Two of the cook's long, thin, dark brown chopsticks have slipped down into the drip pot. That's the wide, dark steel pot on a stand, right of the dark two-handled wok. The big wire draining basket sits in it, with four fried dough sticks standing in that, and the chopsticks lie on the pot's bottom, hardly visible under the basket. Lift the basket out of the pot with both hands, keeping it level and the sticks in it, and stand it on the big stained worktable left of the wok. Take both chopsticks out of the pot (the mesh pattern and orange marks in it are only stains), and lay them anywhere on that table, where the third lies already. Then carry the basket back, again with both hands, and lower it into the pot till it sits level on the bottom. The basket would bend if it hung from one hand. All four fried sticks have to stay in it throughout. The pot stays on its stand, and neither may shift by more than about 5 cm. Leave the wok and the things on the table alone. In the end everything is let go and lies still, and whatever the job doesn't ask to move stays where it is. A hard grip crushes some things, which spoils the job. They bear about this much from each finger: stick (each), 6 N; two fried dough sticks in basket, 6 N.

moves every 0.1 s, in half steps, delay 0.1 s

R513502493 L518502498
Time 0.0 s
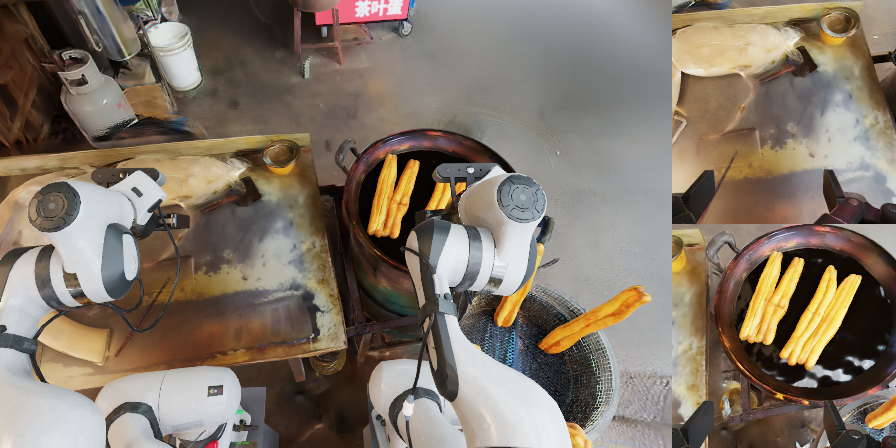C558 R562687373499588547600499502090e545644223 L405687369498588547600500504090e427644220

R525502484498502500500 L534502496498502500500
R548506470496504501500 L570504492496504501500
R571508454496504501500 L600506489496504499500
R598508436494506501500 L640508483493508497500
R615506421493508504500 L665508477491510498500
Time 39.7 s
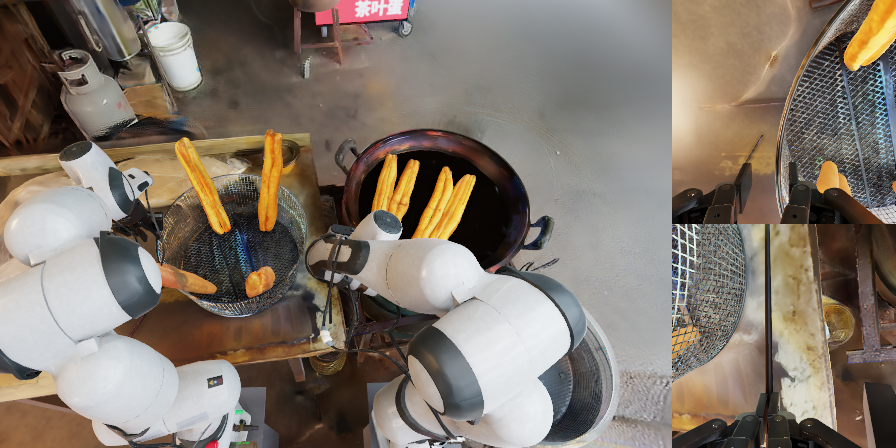C558 R495762364466594501594534501005e545618288 L372743393507600500599493516035e415619298

R443666520
R459652534
R463634542
R465598541
R466568539
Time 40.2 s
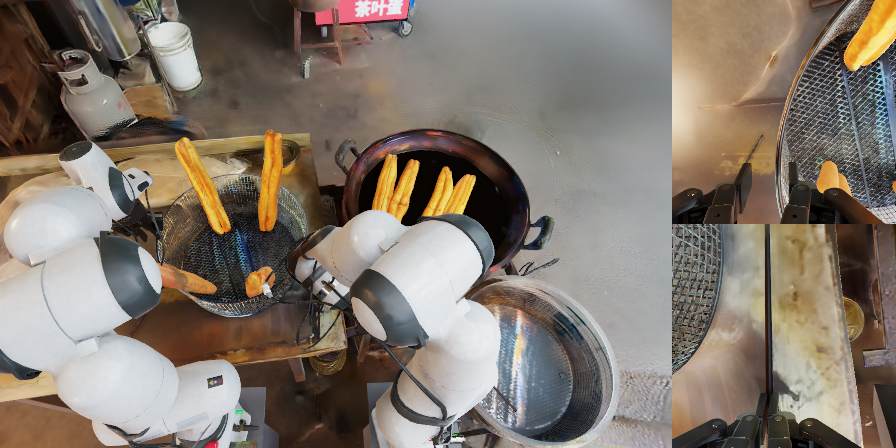C558 R489786360467594500594533499005e529624311 L372743393507600500599493516035e415619298

R468536536
R471516534501504506495
R474504531503504505495
R476502528503504505495
R478502528501502506495
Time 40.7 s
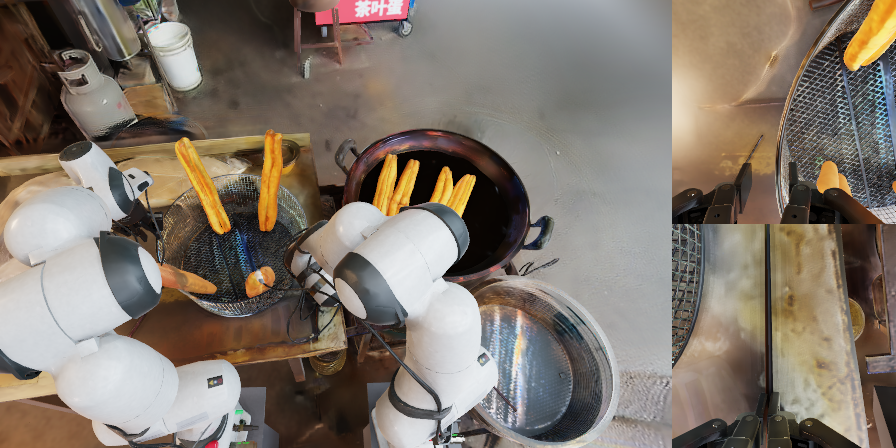C558 R488792362468595499595532499005e524629319 L372743393507600500599493516035e415619298

R478502528
R481504523
R487508515
R493510504
R496510499
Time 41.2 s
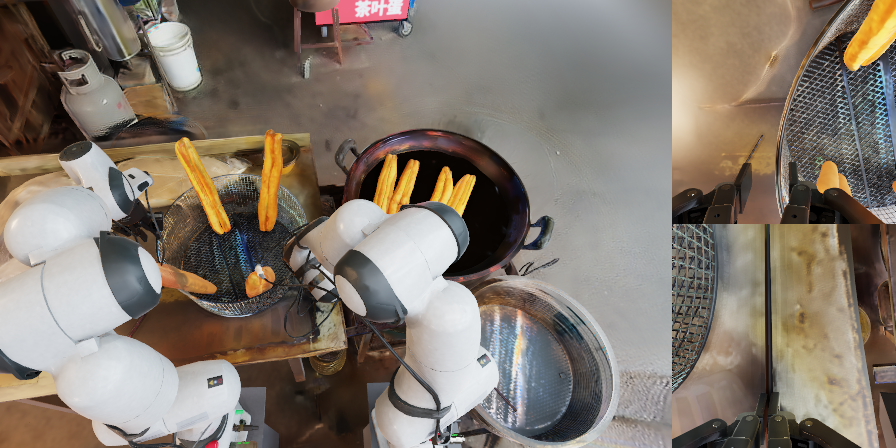C558 R486791365466594501594534499005e524629320 L372743393507600500599493516035e415619298

R497506497
R497500497
R500496498
R500494498
R500494500
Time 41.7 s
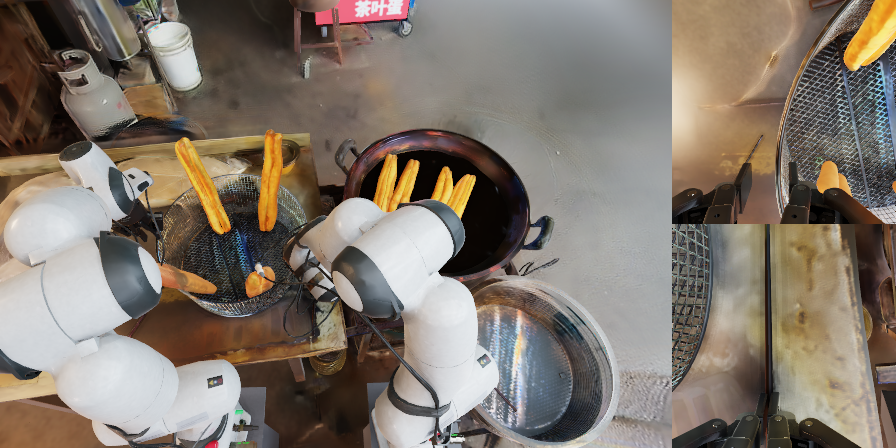C558 R485793365465594500594535499005e523631321 L372743393507600500599493516035e415619298

R500494500
R500494500
R500494500
R500494500
R500494500
R500494500
R501494498
R501494498
R501496498
R503498495
R503500495
R505500495
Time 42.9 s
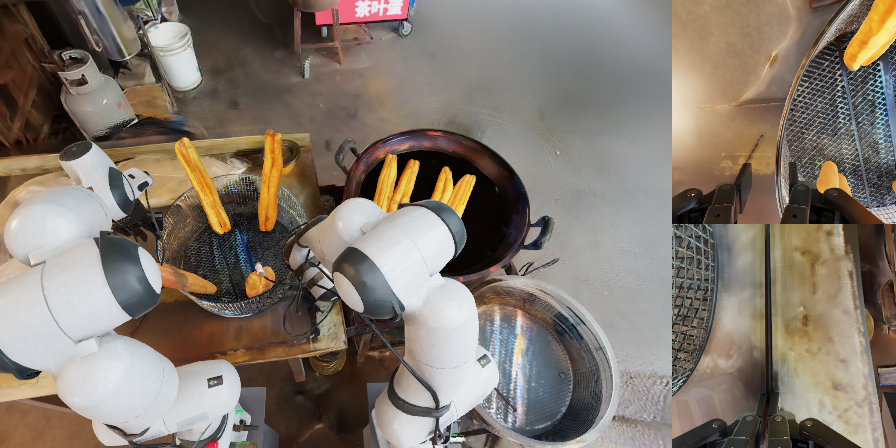C558 R485792366465594500594535499005e524630321 L372743393507600500599493516035e415619298

R505500495
R503500495
hold
hold
hold
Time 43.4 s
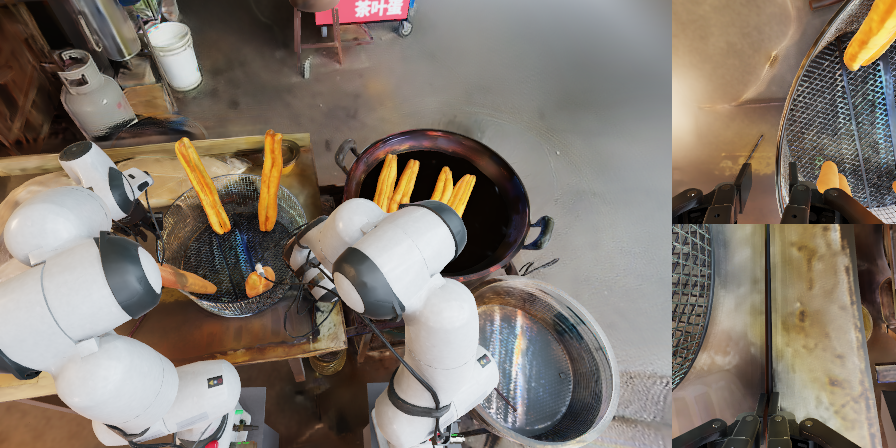C558 R485792365465594500594535499005e524630321 L372743393507600500599493516035e415619298

hold
R500500500500502500514
R500500500500502500511
R500500500502500500511
hold
hold
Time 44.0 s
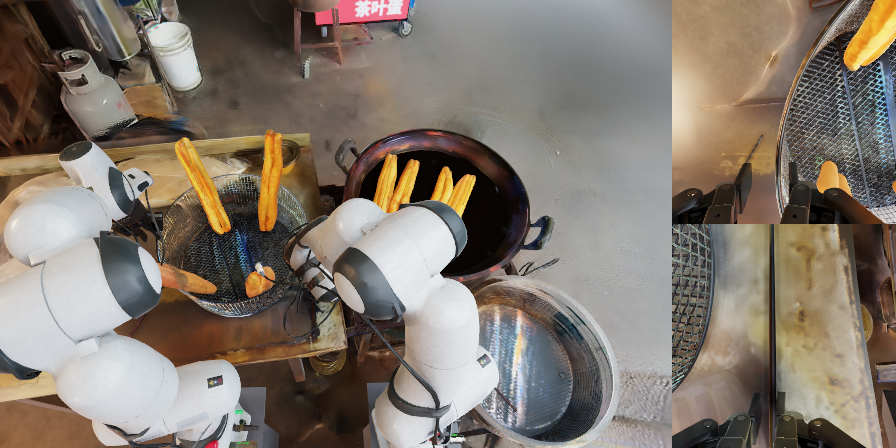C558 R485792365465594500594535498016e524630321 L372743393507600500599493516035e415619298

hold
hold
hold
hold
hold
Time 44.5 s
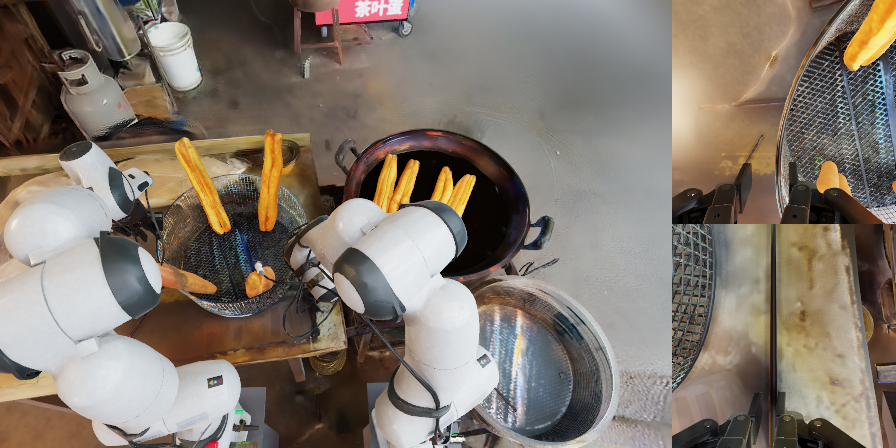C558 R485792365465594500594535499016e524630320 L372743393507600500599493516035e415619298

hold
R505482503
R509462502
R515424501500502498500
R520392499498506499500
R537354501494522499500
R554326502492538500500
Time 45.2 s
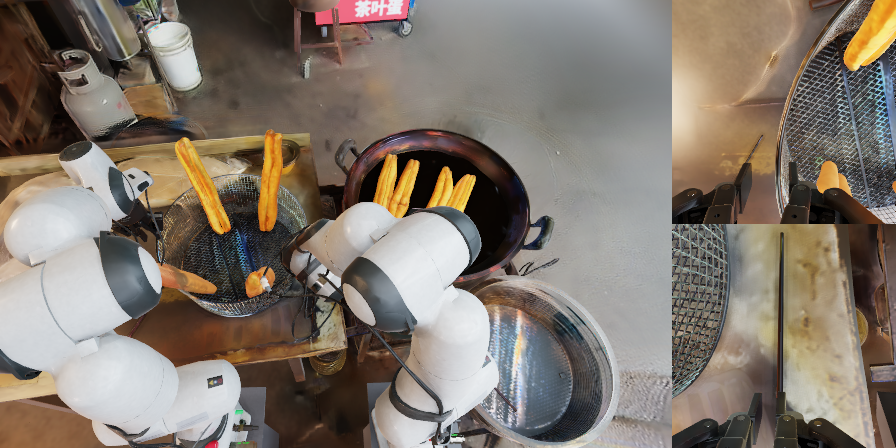C558 R486784367467594501594533498016e529625313 L372743393507600500599493516035e415619298

R586336515490550500500
R613354525488558501500
R635402542487562499500
R646446554485562497500
R643480558485562495500
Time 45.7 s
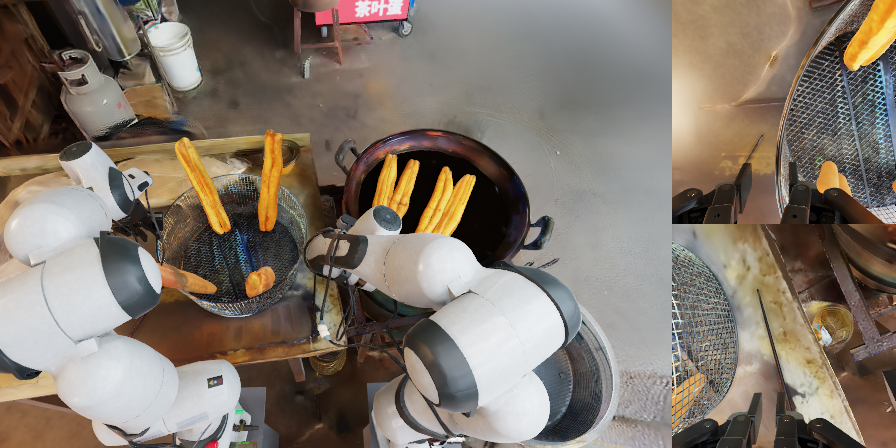C558 R501757373468594508589533469016e546617287 L372743393507600500599493516035e415619298

R637502558483562496500
R630508553482562494500
R627508550480562494500
R626506546480562494511
R627506542481562496511
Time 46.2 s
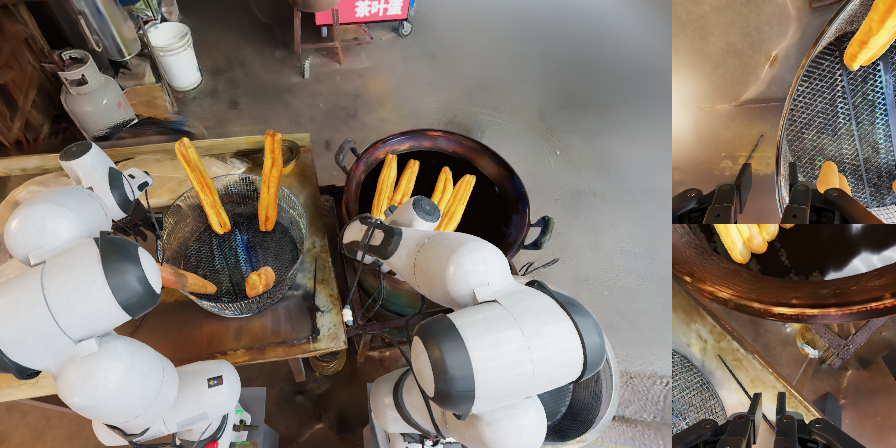C558 R525755381473595513570529435017e549617283 L372743393507600500599493516035e415619298

R629508533483562496510
R631510522481562496500
R630510510480562494500
R630510502480562494500
R629508490480562494500
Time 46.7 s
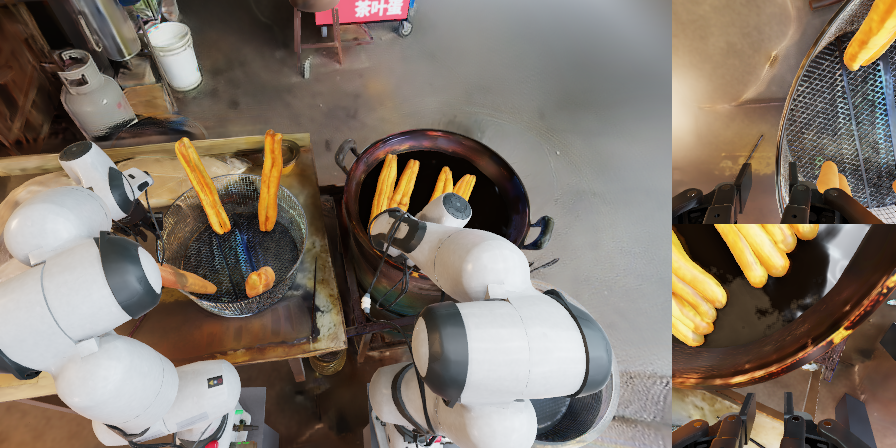C558 R546755384480597516540523411027e550617284 L372743393507600500599493516035e415619298

R628506478483562496500
R626504466483562496500
R622502452483562496500
R619500437483564496500
R614496426485564495500
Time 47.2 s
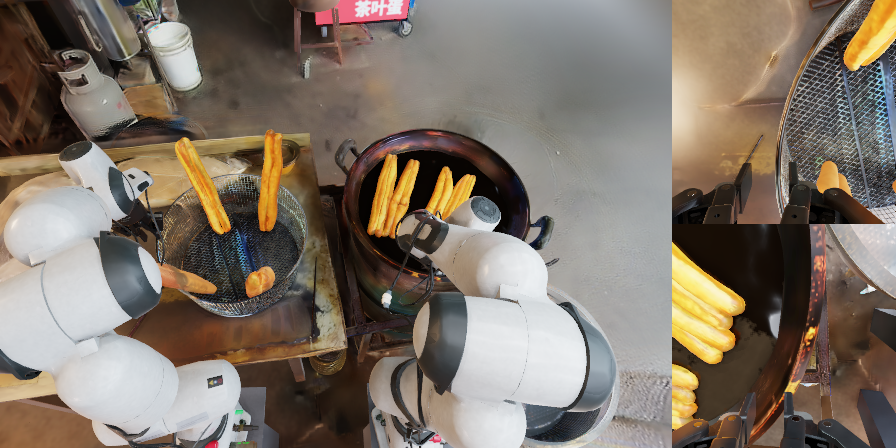C558 R567756379487598514504515401027e550617283 L372743393507600500599493516035e415619298

R611494414485564495500
R607490405485562495500
R605490395486562495500
R603490387486564495500
R602490375486564493500
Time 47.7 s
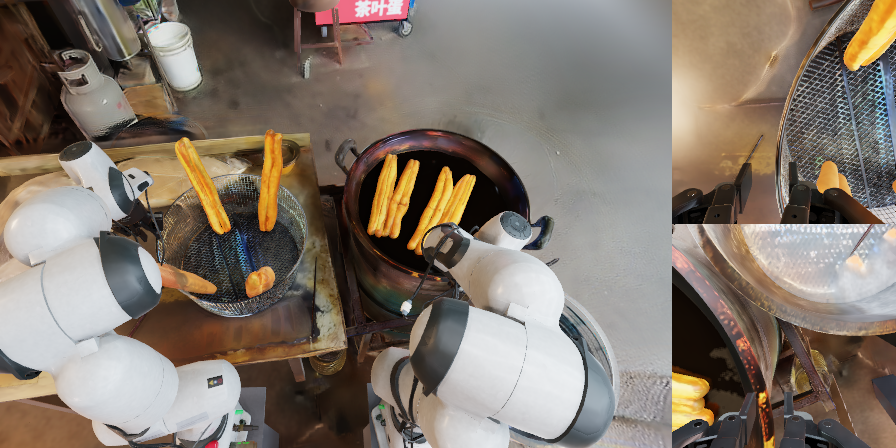C558 R586756365493599510467507406027e547617277 L372743393507600500599493516035e415619298

R600490367484564494500
R603504354486564493500
R607516345486564495500
R605560345486556495500
R600596351489550496500
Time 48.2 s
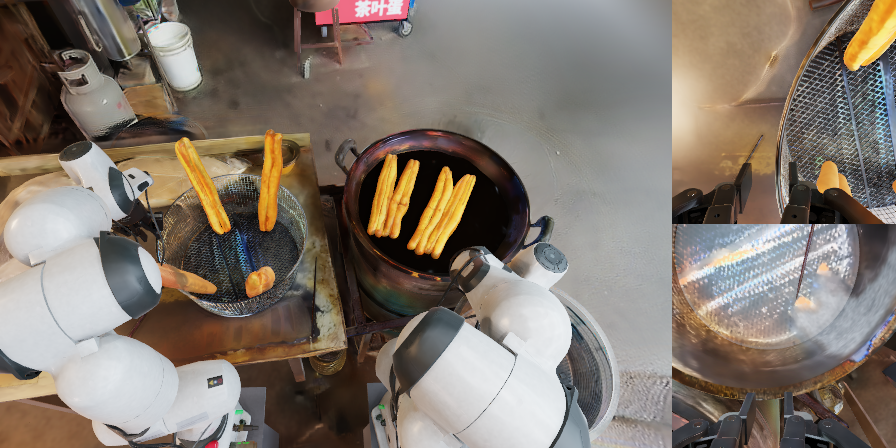C558 R603758342498600505434502425027e542618273 L372743393507600500599493516035e415619298

R583646384491534496500
R565686409490520500500
R545720440488506503500
R535742457484502504500
R527744477484498504500e821656681
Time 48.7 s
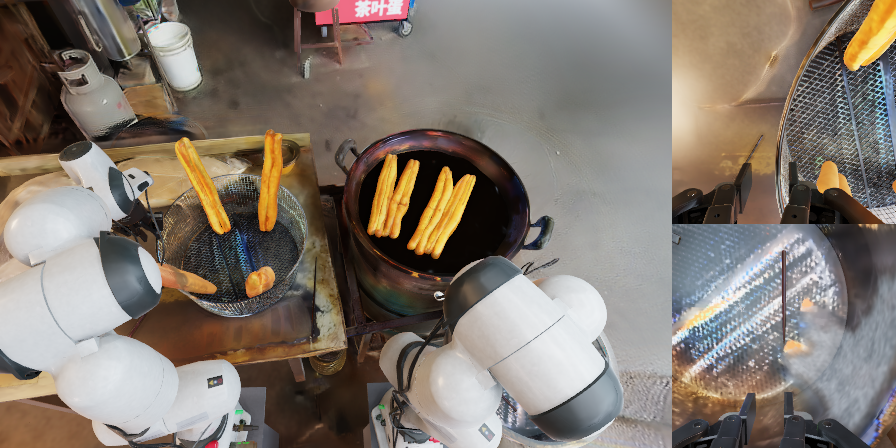C558 R614779323502600506421506439027e560620288 L372743393507600500599493516035e415619298

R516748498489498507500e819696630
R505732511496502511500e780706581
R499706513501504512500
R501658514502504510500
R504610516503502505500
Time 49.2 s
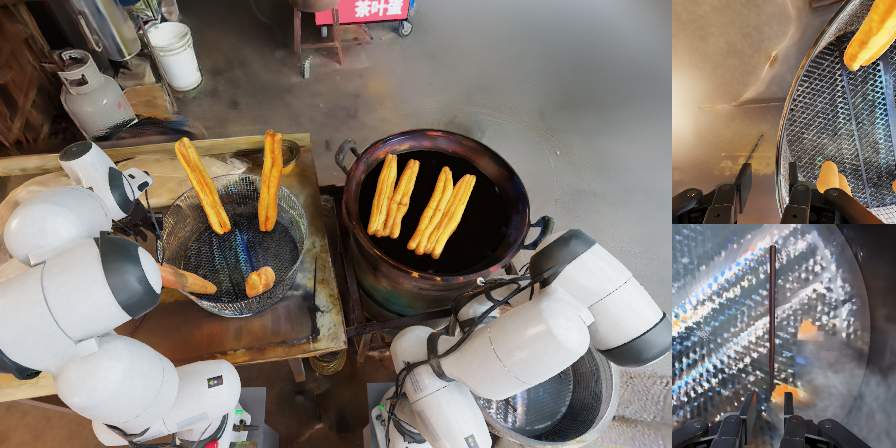C558 R616813320502600499422501437027e601642310 L372743393507600500599493516035e415619298

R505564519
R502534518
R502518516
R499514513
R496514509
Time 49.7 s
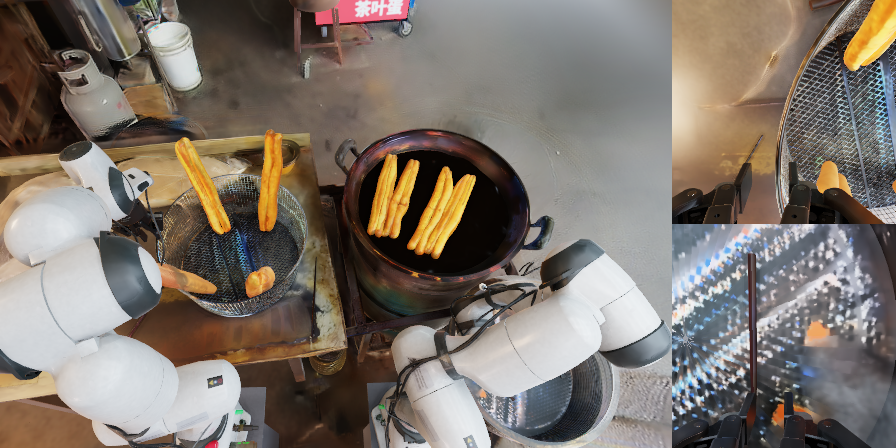C558 R617822321502600499422501438027e611654312 L372743393507600500599493516035e415619298

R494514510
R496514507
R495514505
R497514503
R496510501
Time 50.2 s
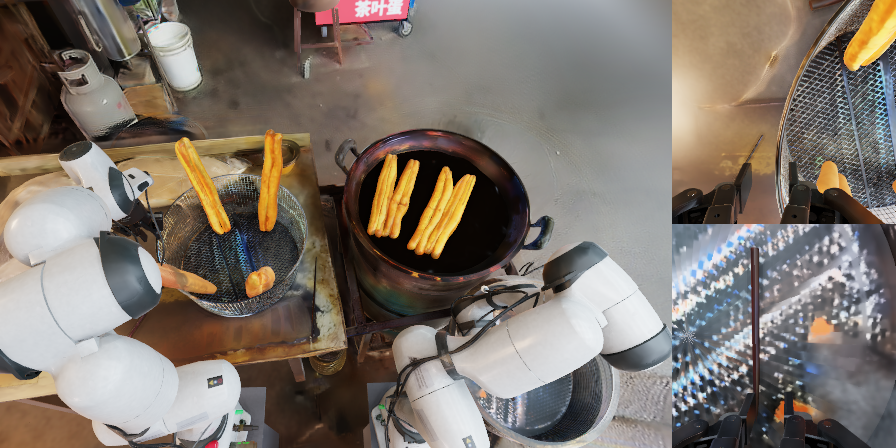C558 R617823322501600500422501438027e612654311 L372743393507600500599493516035e415619298

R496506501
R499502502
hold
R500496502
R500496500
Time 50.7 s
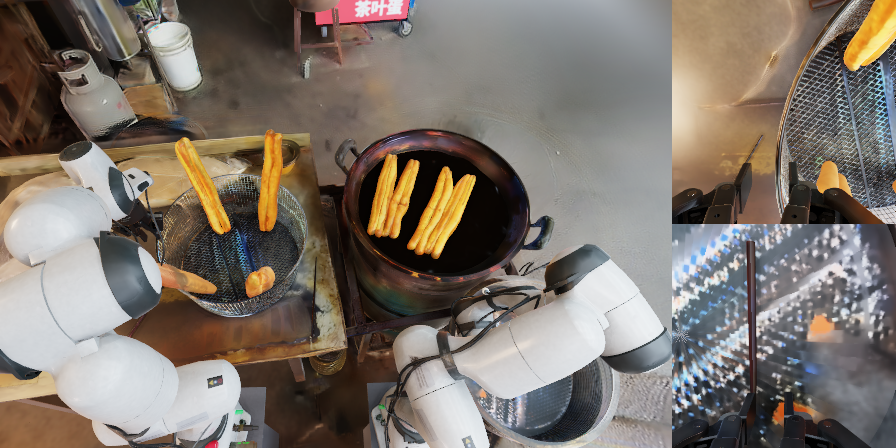C558 R616824322500600501422500438027e613656311 L372743393507600500599493516035e415619298

R500496500
R500496498
R500496498
R500496498
R500496498
R500496498
R500496498
R500496498
R500496498
R500496498
R507496496
R516496496
R531496493
R545496491
R547498491499498502500
R539500493
R527500494
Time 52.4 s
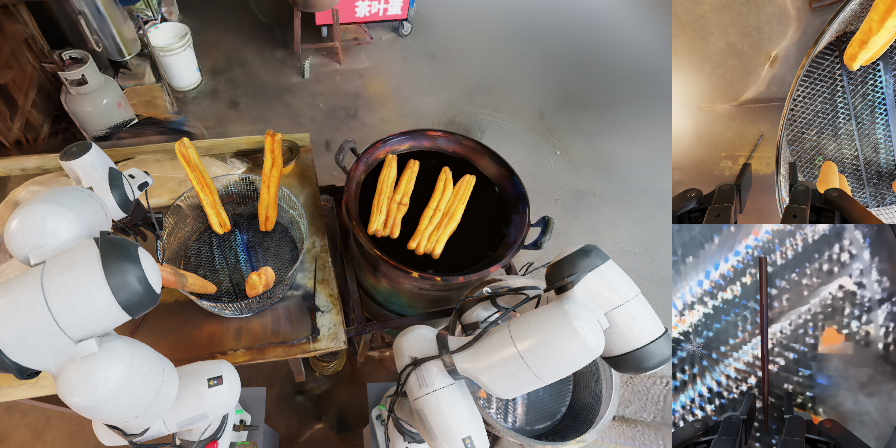C558 R621824321501600501421501439027e613655310 L372743393507600500599493516035e415619298

R516500496
R507502496
R505502497
R505502497
R505502497
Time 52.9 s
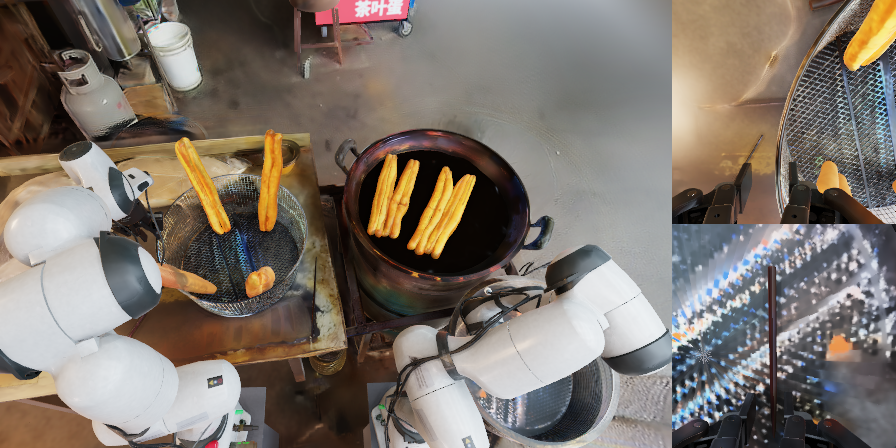C558 R623823321501600501421501438027e612655310 L372743393507600500599493516035e415619298

R507500496
R506500499
hold
hold
hold
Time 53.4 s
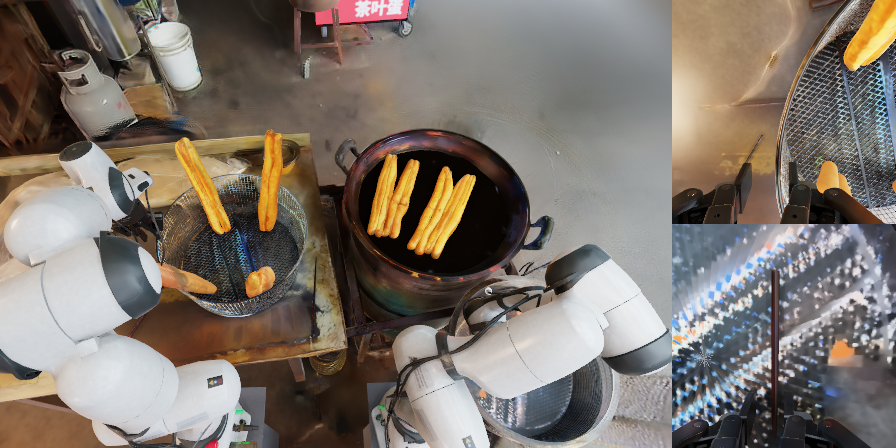C558 R624824321499600500422500437027e612654310 L372743393507600500599493516035e415619298

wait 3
R502506500
R504510501
R504512501
R505518503
R505524503
R503524503
R500528502
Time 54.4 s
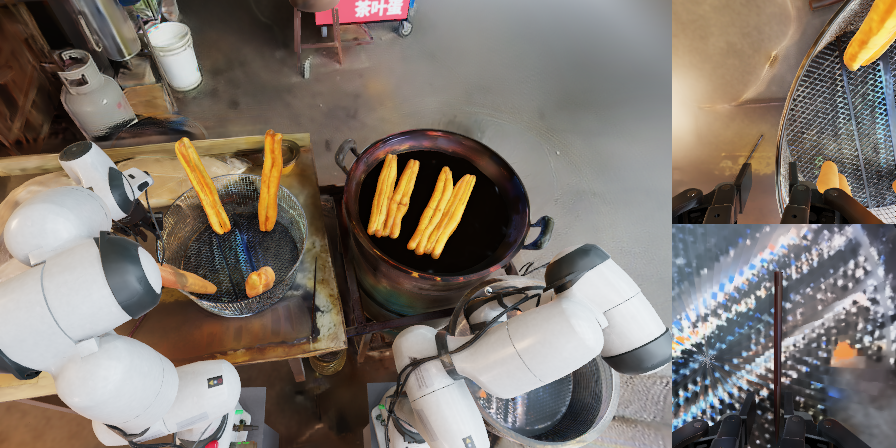C558 R625824321500600500422500437027e612654310 L372743393507600500599493516035e415619298

R500532502
R500536500
R500536500
R500536500
R500536502
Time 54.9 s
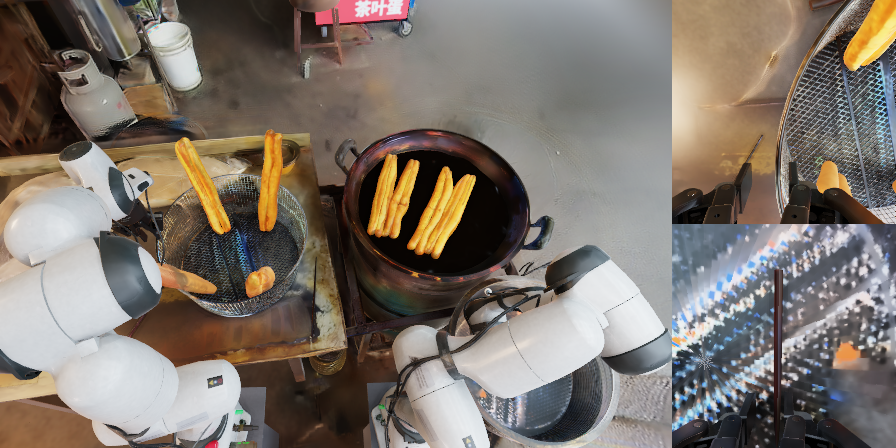C558 R624826321499600500422499437027e613656310 L372743393507600500599493516035e415619298

R502536501
R502536501
R504534501
R504534499
R504534499
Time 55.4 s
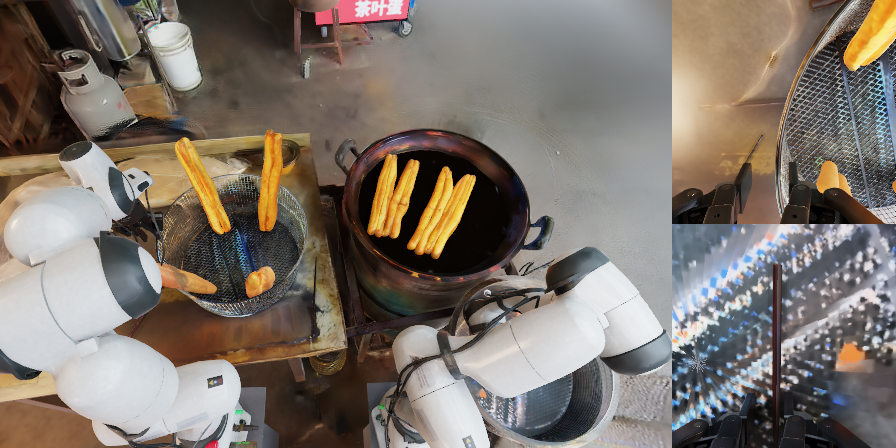C558 R624828321498600500422498437027e614658311 L372743393507600500599493516035e415619298

R504534499
R500500500500500500500
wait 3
R500498500
R500496500
R500496500500500500473
R500496500500500500473
R500496500500500500476
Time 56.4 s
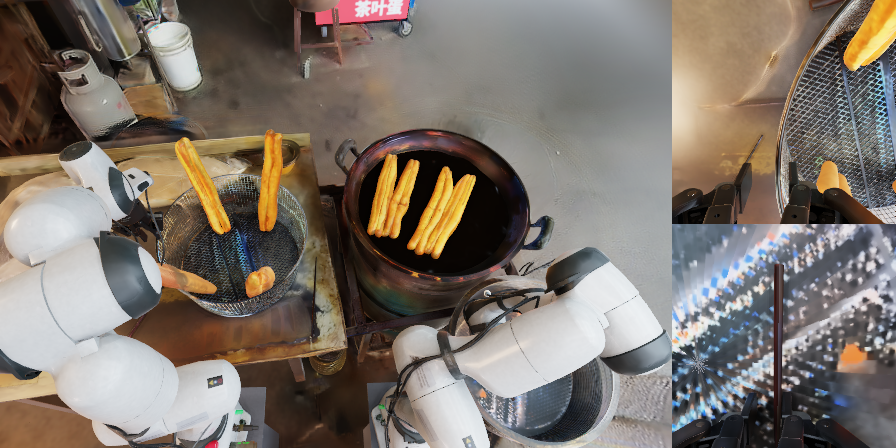C558 R624828321498600500422499437016e615659311 L372743393507600500599493516035e415619298

R498498499500500500493
R498498499500500500495
R498498499500500500495
R498498499500500500495
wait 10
R505482495
R511464487
R517426477
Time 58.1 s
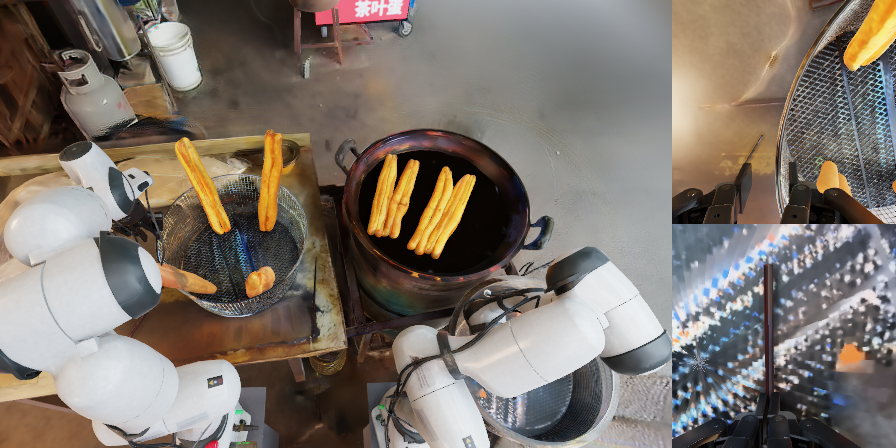C558 R624827321498600500423499437006e613657310 L372743393507600500599493516035e415619298

R523396468
R526350463
R526316463
R519286469
R512268481
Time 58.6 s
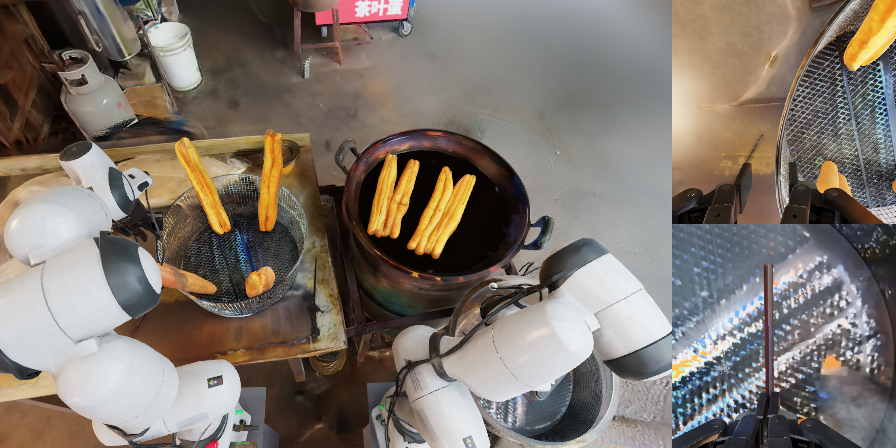C558 R630808315497600500422497437006e599639304 L372743393507600500599493516035e415619298

R500262498503492497495
R490264511506488499495
R475278535510474498495
R471290550512462497495
R458334584512452497495e354504370
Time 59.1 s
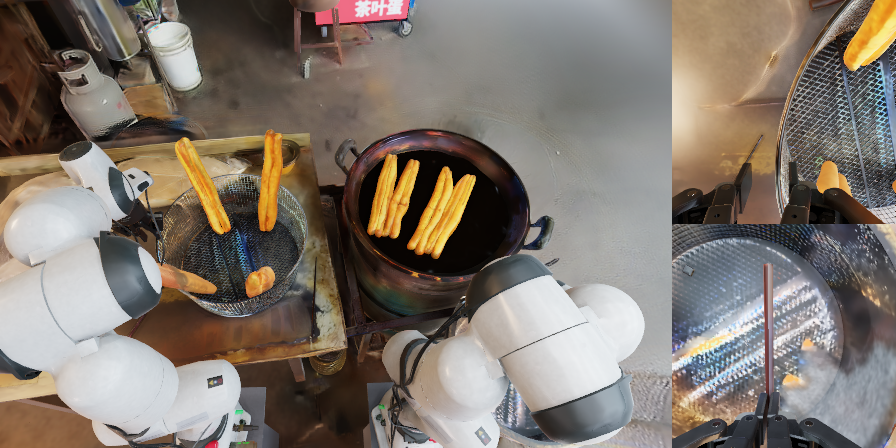C558 R629767315494600501430497429006e559618284 L372743393507600500599493516035e415619298

R448376609511444495495e411514404
R444428626511440495495
R444466628510440498495
R448492626510440500495
R449502623511442502495
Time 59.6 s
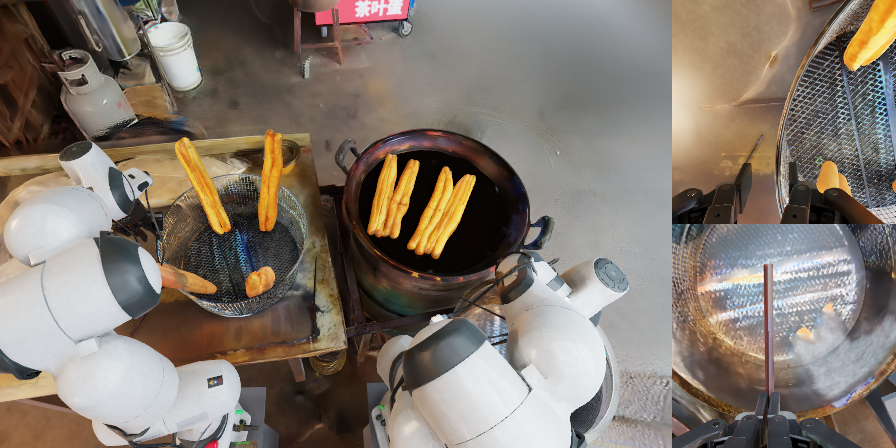C558 R615748335493599508459504409006e541619266 L372743393507600500599493516035e415619298

R451506621511442502495
R455508622510442500495
R459510621510442498495
R459510621510442498495
R456510619510442498495
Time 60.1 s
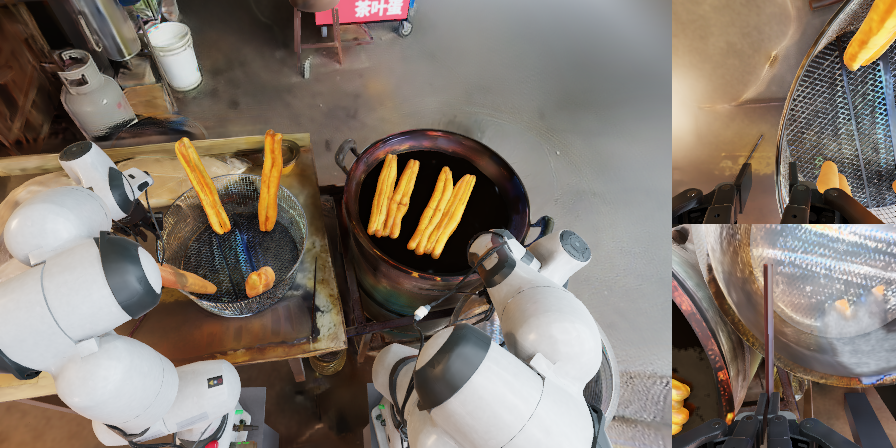C558 R598749354485598511497511401006e547619267 L372743393507600500599493516035e415619298

R452512618510442498495
R447512613510442498495
R442514610512442497495
R434514604512442497495
R429514599512442497495
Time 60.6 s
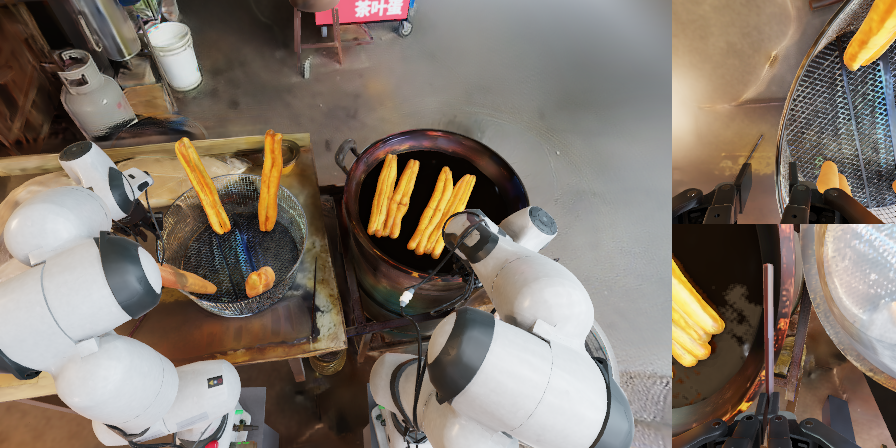C558 R582750370478597512535519408006e552617274 L372743393507600500599493516035e415619298

R421514593512442497495
R414514588512442497495
R408516581514442497495
R401516575514442497495
R394518564514442497495
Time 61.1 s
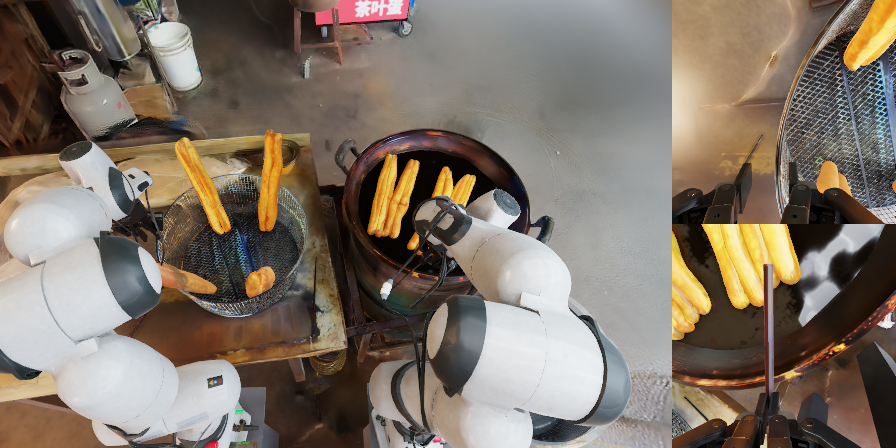C558 R561751379471595509567527431006e553617281 L372743393507600500599493516035e415619298

R386518556514444497495
R377518544514444497495
R369518535514444499495
R354518518514442499495
R343518506516442498495
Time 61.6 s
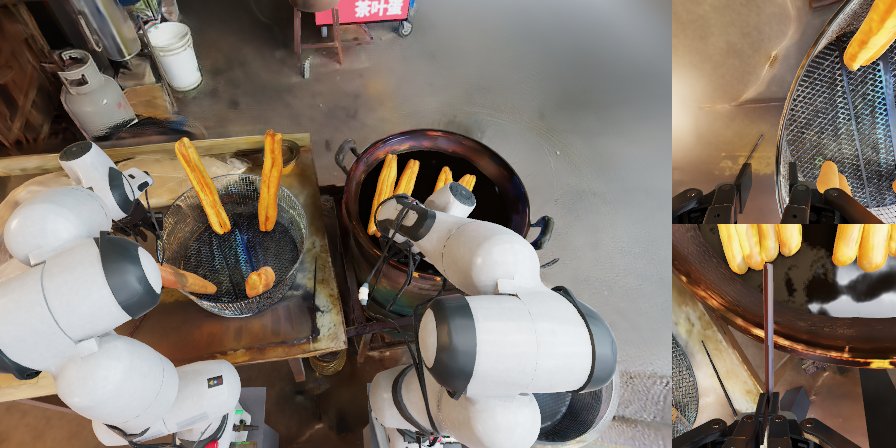C558 R535753381467594504587532463006e551617285 L372743393507600500599493516035e415619298

R331532489516446498495
R322544477514448499495
R338590477510466498495
R358630482507482496495
R405666500505494495495
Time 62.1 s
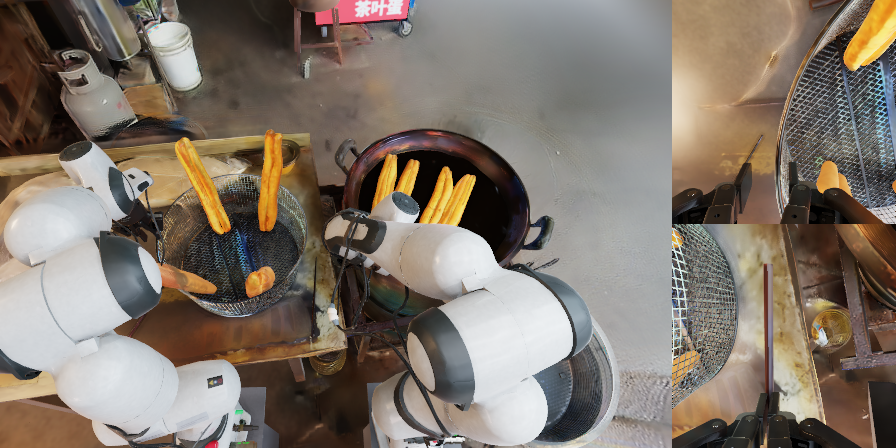C558 R502758373463593500593537496006e546618290 L372743393507600500599493516035e415619298

R444688513500498492495
R470676530498498492495
R479656542498500492495
R482618547
R484586545
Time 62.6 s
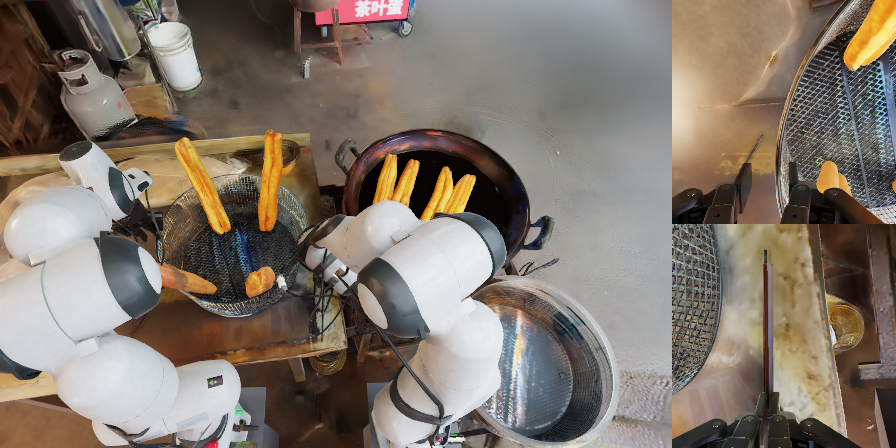C558 R493784369465594499594535499006e532624313 L372743393507600500599493516035e415619298

R487552540
R490530535
R493516532
R497514530
R496514528
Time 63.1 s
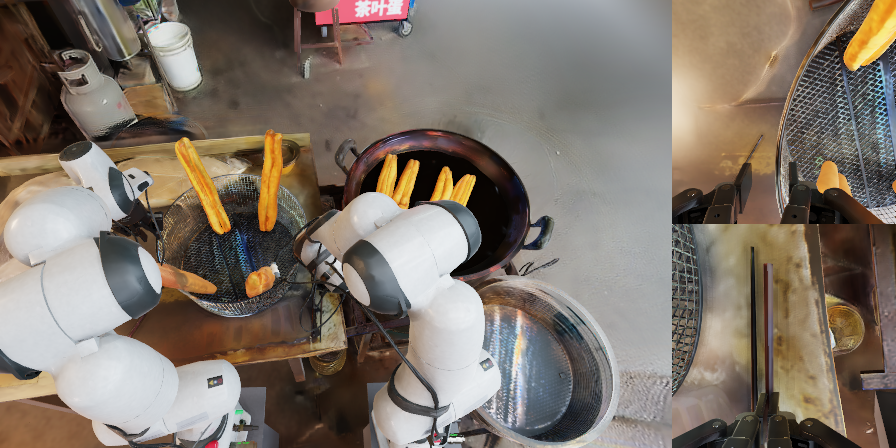C558 R491790371465594498594535499006e528629322 L372743393507600500599493516035e415619298

R498514525
R497516521
R497516515
R500516508
R500510502
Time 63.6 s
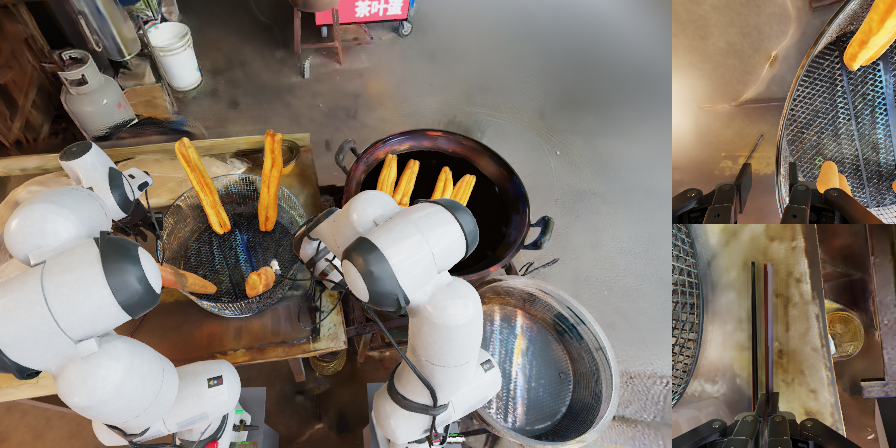C558 R491791374466594500594534498006e528630323 L372743393507600500599493516035e415619298

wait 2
R500492498
R500492498
R500492498
R500492498
R500492500
R500492500
R500492500
R501492498
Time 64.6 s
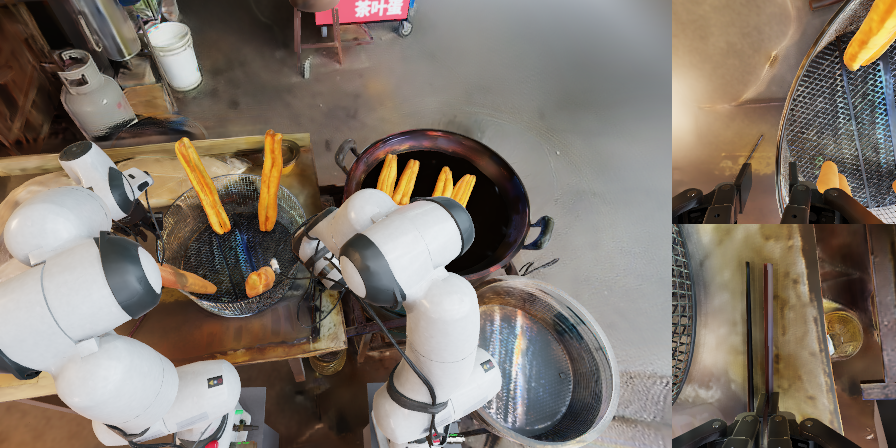C558 R491793374466594500594534498006e527631325 L372743393507600500599493516035e415619298

R501494498
R503498495
R503500493
R504502491
R503500493
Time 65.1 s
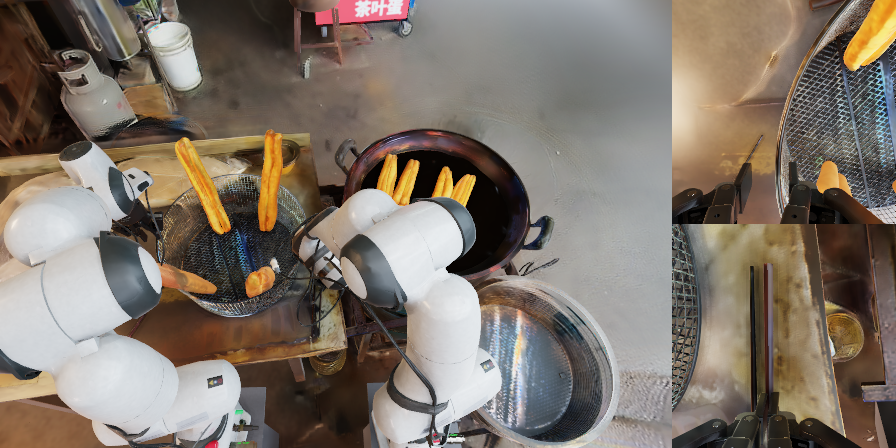C558 R491792375466594500594534498006e527631325 L372743393507600500599493516035e415619298

R501500496
hold
hold
hold
R498500500500500500514
R498500499500500500511
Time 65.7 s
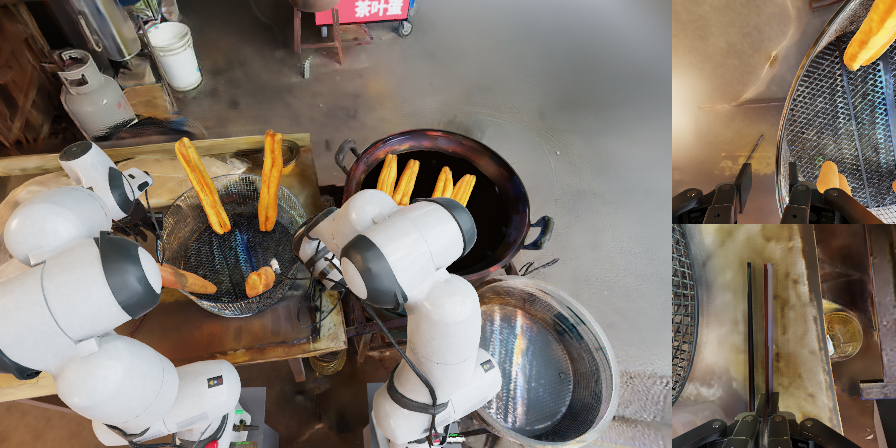C558 R491792374466594500594534498006e527631324 L372743393507600500599493516035e415619298

R498500499500500500511
hold
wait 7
R506484501
R513466501
R525434500
